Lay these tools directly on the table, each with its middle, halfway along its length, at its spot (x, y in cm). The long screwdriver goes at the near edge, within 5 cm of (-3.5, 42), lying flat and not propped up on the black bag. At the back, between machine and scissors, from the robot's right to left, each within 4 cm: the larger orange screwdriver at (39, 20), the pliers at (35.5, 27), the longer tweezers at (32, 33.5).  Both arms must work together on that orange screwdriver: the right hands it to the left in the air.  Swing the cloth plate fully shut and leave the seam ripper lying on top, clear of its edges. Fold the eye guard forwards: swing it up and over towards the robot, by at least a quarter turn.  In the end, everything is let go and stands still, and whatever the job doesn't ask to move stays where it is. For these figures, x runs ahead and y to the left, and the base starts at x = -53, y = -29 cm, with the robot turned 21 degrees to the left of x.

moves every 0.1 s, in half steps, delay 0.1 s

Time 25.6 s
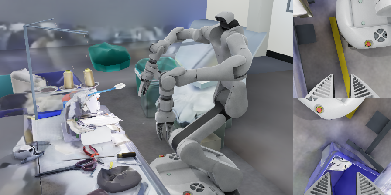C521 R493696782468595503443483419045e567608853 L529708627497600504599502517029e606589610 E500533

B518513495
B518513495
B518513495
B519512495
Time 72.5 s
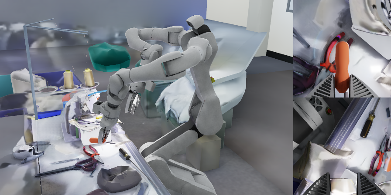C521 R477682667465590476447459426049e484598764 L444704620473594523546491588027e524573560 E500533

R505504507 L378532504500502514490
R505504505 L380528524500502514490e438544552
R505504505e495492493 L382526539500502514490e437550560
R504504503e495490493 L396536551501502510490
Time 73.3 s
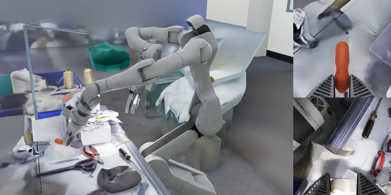C521 R478682668465591477447461425049e484597764 L395713631456587524548500588027e500587587 E500533

L451540536e474550585
L475540521
L500544512
L502524502
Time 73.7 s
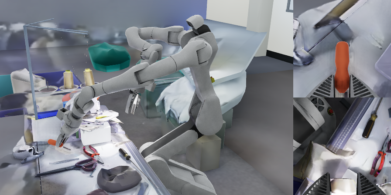C521 R478683668465591477447461425049e484596764 L385719637454585524548501588027e494595601 E500533

L502510498
L501504496
L501504496
L503504496
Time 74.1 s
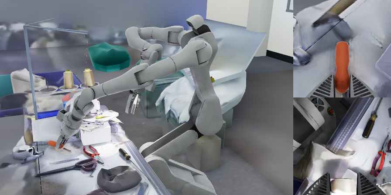C521 R478683668465591477447461425049e484596764 L385721638454585525548501588027e494596603 E500533

L503504496
hold
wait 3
L500502500500500500514
L500502500500500500512
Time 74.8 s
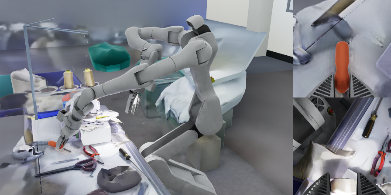C521 R478683668465591477447461425049e484596764 L385721637454585524549501587027e494596603 E500533

L502500500500500500511
hold
hold
hold
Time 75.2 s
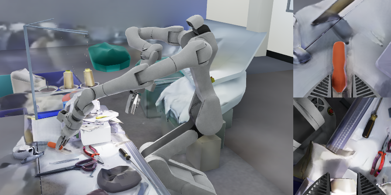C521 R478683668465591477447461425049e484596764 L386722637454585524549501587037e494596603 E500533

hold
L504488499
L511476495
L534468484500504500500
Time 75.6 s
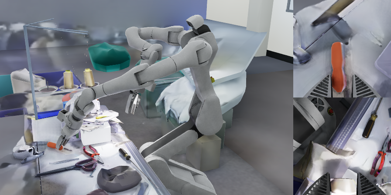C521 R478683668465591477447461425049e484596764 L386720637454585524549502587037e495595600 E500533

L554464475500510500500
L580476462498516498500
L599490457498520498500
L607494458498522498500
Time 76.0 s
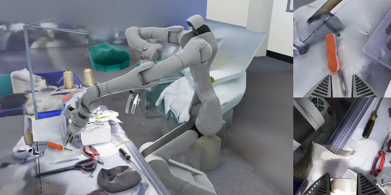C521 R478683668465591477447461425049e484596764 L397715635456585528555502583037e500590585 E500533

L606490460500522500500
L608488464500522500500e578492418
L609490468500522498500e581496426
L608504474499520496500
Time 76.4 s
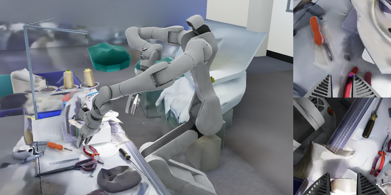C521 R478683668465591477447461425049e484596764 L418713627461586534569503573037e514586568 E500533

L593500482499516496500
L561492494500512498500
L539492497500508500500
L518496500
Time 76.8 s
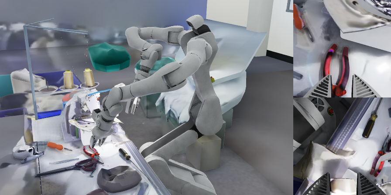C521 R478683668465591477447461425049e484596764 L438714623468587537577501563037e525584559 E500533

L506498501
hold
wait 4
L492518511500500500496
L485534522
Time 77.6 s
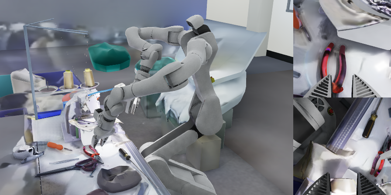C521 R478683668465591477447461425049e484596764 L439714624469587538578501562037e526584559 E500533

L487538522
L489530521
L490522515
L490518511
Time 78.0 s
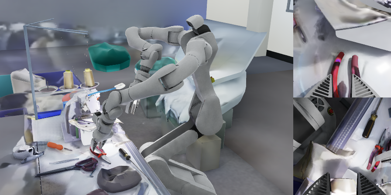C521 R478683668465591477447461425049e484596764 L437720627469587538579501562033e521588562 E500533

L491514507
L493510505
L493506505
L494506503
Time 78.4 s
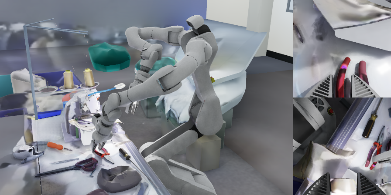C521 R478683668465591477447461425049e484596764 L436723629469587538579501562033e519589563 E500533

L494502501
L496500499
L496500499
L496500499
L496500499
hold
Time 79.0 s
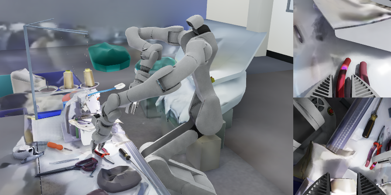C521 R478683668465591477447461425049e484596764 L436723629469587538578501562033e519590564 E500533

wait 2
L503488496
L505478493
L521466477498500500500
L537460463495502495500
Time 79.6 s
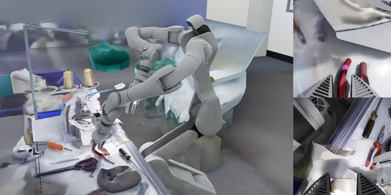C521 R478683668465591477447461425049e484596764 L437720628468587538578501562033e521588562 E500533

L556470441489504490500
L566478430485504490500
L563484434485502490500
L556486441487502490500
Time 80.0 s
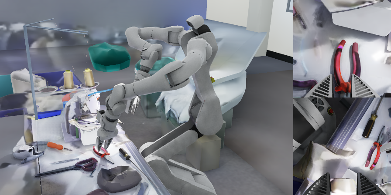C521 R478683668465591477447461425049e484596764 L448715617474591532580501561033e528582557 E500533

L542490457491502493500
L528492471493500495500
L516498486
L509500493
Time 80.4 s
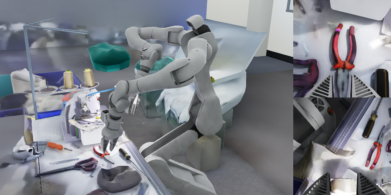C521 R478683668465591477447461425049e484596764 L455713610478594527580501560033e533579555 E500533

L507502495
L506502497
L506502497
L506502497
L504500499
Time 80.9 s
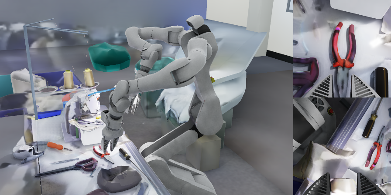C521 R478683668465591477447461425049e484596764 L456713609479594526580501560033e533579555 E500533

hold
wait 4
L497518504500500502508
L495536509500500502508
L492540511502500500505
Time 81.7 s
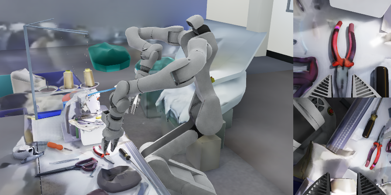C521 R478683668465591477447461425049e484596764 L456715609478594526580502560038e533580555 E500533

L494532511
L497524510
L497518510
L495514507
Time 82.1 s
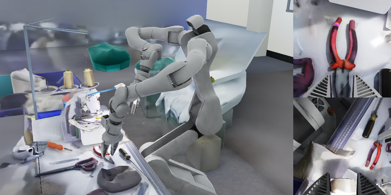C521 R478683668465591477447461425049e484596764 L455721611479594526580502560041e529583556 E500533

L495512505
L497508504
L497506504
L497504504
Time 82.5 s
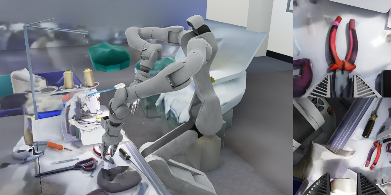C521 R478683668465591477447461425049e484596764 L455723611479594526580502560041e528583557 E500533

L497502504
L498502502
L498502502
hold
hold
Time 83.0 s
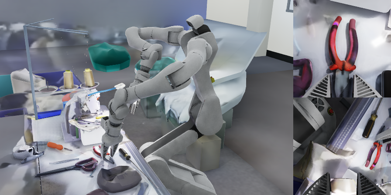C521 R478683668465591477447461425049e484596764 L454723612479594526580501560041e528584557 E500533

hold
hold
L500500500500500500460
L500500500500500500460
L500500500500500500476
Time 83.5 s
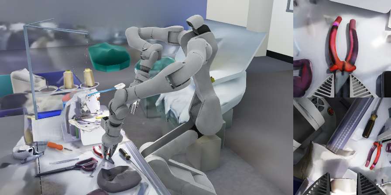C521 R478683668465591477447461425049e484596764 L454723612478594527580501560025e528584557 E500533

L500500500500500500476
L500500500500500500476
L496484499
L494468497
L471458488500482500490
L448454479500464502490
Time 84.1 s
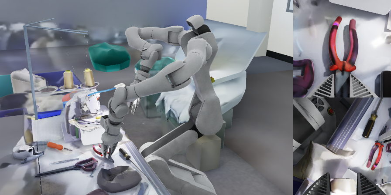C521 R478683668465591477447461425049e484596764 L454721611479594526580501560025e528583557 E500533

L421466471498448502490
L405474471498436500490
L400494495498434498490
L397508516498434498490
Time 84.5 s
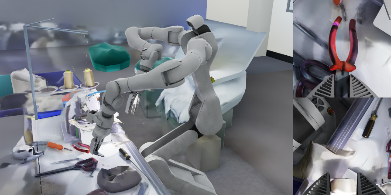C521 R478683668465591477447461425049e484596764 L434713608468594515546501589025e523583561 E500533

L394518534498434498490e417556576
L389518544500434500490e417560592
L413530547500442498490
L415518543500448500490
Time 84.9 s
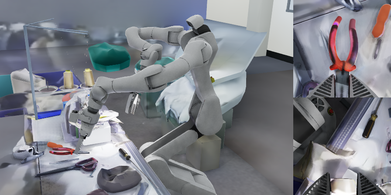C521 R478683668465591477447461425049e484596764 L414714612466594500503502600025e508590574 E500533

L437516534502464500490
L460524527502480500490
L482526514500492502490
L494524511
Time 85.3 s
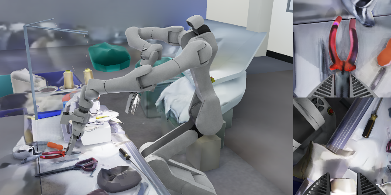C521 R478683668465591477447461425049e484596764 L400720618468594490475502597025e498596592 E500533

L500516502
L498504502
L496498501
L496498501
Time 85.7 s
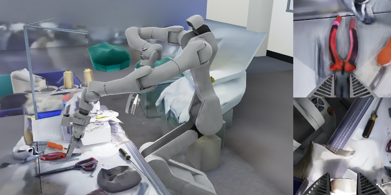C521 R478683668465591477447461425049e484596764 L400723619468594490475502597025e497598594 E500533

L496498501
L496498499
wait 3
L500498500500500500514
L500498500500500500509
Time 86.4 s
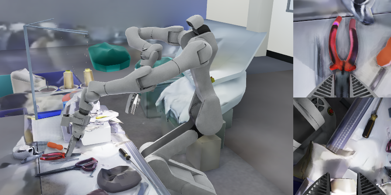C521 R478683668465591477447461425049e484596764 L399723619467594490475501597025e497598594 E500533

L500498500500500500508
hold
hold
hold
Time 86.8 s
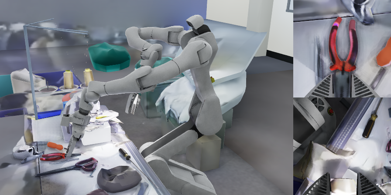C521 R478683668465591477447461425049e484596764 L399723619467594490475501597032e497598594 E500533

L504486503
L508472503
L512442514501512504500
L515420520503522508500
L521400527504540515500
